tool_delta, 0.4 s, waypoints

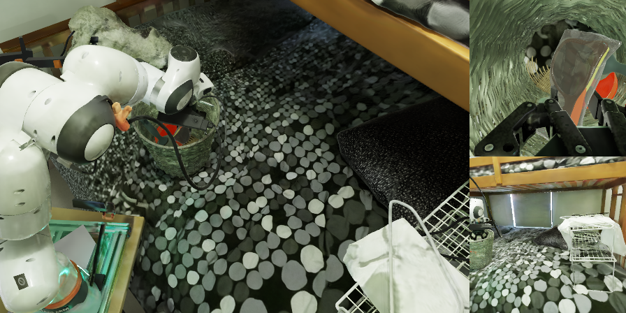R -169 924 862, -11 98 15, -98 -13 14, 38. Camera 1134, 0 78 62, 100 0 0

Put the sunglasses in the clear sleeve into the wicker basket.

R498498500500500500463
